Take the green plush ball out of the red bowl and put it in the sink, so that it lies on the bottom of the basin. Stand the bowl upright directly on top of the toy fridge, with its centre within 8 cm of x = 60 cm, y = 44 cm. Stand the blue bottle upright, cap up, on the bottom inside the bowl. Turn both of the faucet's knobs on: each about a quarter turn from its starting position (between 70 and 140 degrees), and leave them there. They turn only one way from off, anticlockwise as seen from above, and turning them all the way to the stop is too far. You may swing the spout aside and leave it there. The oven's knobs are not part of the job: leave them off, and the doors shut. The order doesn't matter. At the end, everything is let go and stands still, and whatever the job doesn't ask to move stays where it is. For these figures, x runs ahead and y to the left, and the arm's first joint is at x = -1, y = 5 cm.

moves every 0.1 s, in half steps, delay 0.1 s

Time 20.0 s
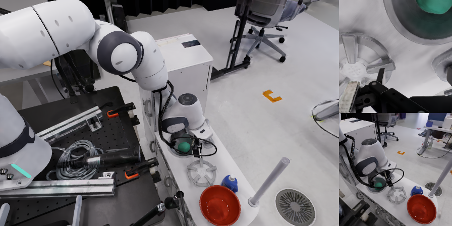C549 R539734397525597499524495597088e459584381

R532520496
R530520501
R530518501
R529516506
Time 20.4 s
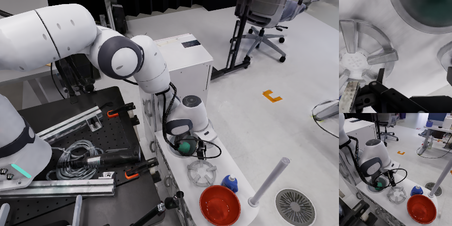C549 R544734395526597498525496597088e459587380

R530516508
R529516512
R529516514
R528514517
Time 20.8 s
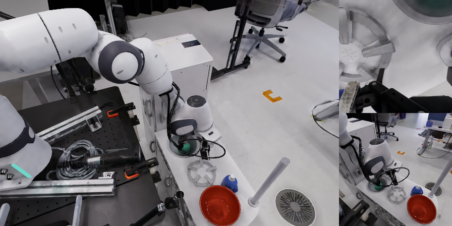C549 R548735395525597498525495597088e459589378

R527514519
R525514522
R522512525
R518512526
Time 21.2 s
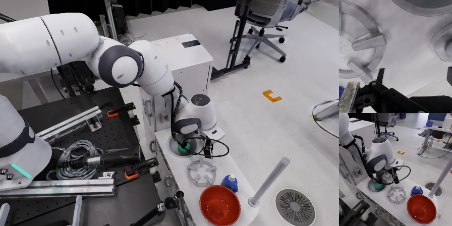C549 R552735397525597499525495597088e459592377

R514512525
R508512520
R504514513e502522485
R500514508e502518485
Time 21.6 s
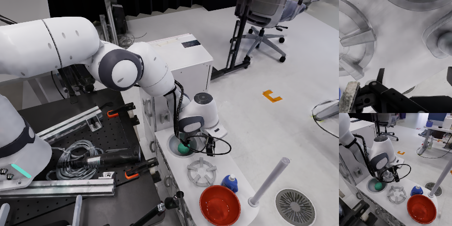C549 R554734400525597499525494597088e458595377

R497514505
R497512503
R497512505
R497510503
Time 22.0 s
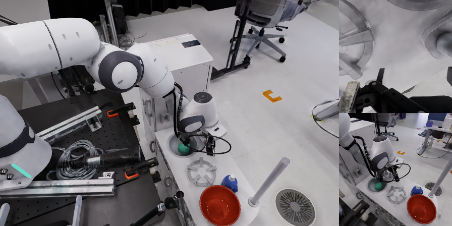C549 R554735401525597498525495597088e458596376

R499508502
R499504502
hold
hold
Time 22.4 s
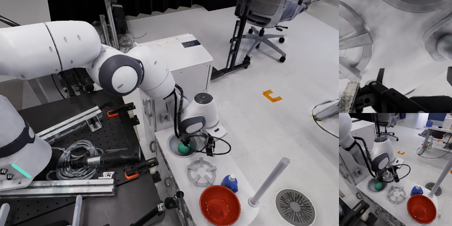C549 R554736401524597498526495596088e459597375

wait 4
R501488489
R502476480
R491452463496494501500
R479428446491486505500
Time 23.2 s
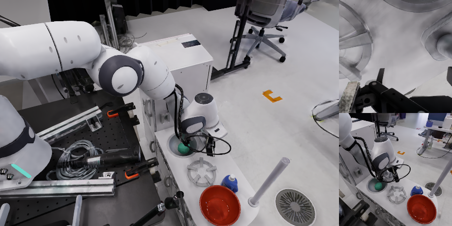C549 R555736400525597498526495596088e459595375

R452406417482470510500
R426390395475458514500
R408390369470448518500
R396396352466442519500
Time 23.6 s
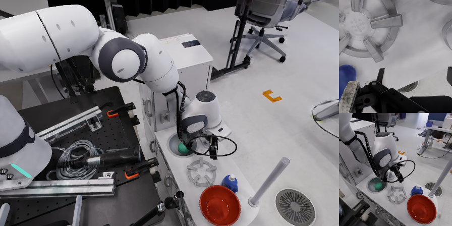C549 R553727390523597493513504599088e462583376

R400412344467438521500
R410426343464436519500
R428442359466440519500
R444454377469444516500
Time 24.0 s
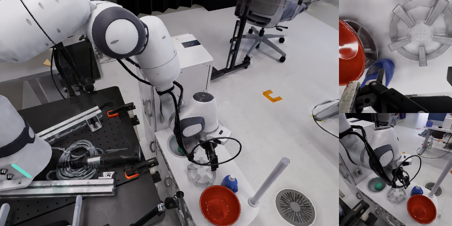C549 R544718369517597481483522596088e465567374

R459464406474452512500
R470470423480458508500
R479472446485468507500
R484474463489476504500
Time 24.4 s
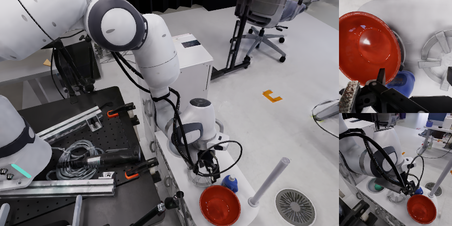C549 R539716354515595472461531586088e465563373

R487474479494484502500
R490474488496488499500
R491474492498492499500
R491474492499494498500
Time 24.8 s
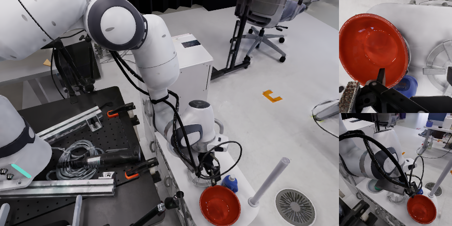C549 R538716351515594470455534583088e465563373

R491476492499494498500
R491476492
R489478493
R489484493
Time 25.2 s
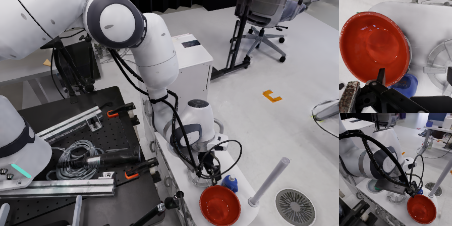C549 R539715351517594470453534581088e465562374

R491490497
R493498498
hold
R502504499
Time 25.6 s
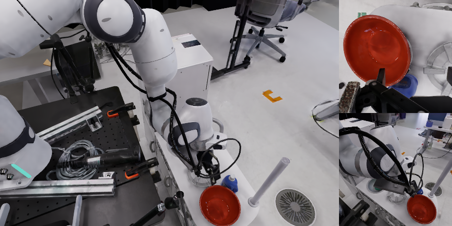C549 R537712350517594470452534581088e464559374

R504504501
R504504501
R504504501
R504504501
R504504501
R504504501
R504504501
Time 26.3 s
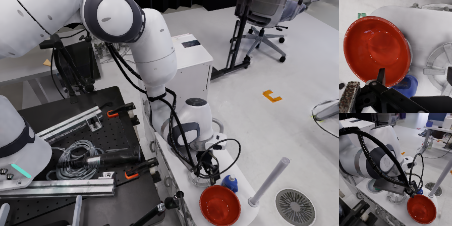C549 R537712350517594470453534581088e464559374

R508516498500500500460
R510528493500500500460
R515556481500500500460
R520582469500500500468
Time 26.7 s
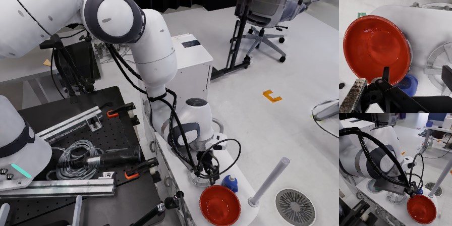C549 R537713350517594470453534581072e465561374

R522594464500500500477
R524596468502500499486
R521580481502500499495
R519562492
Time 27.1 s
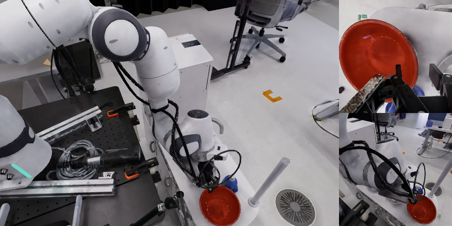C549 R539723344516594469453535581044e466570371

R517540501
R512524507
R508514506
R506512505
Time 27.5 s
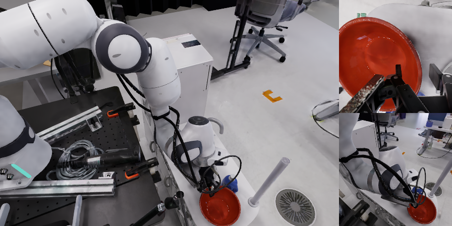C549 R540728344517594469452535581044e467575369

R503510503
R501512502
R500510500
R499508498
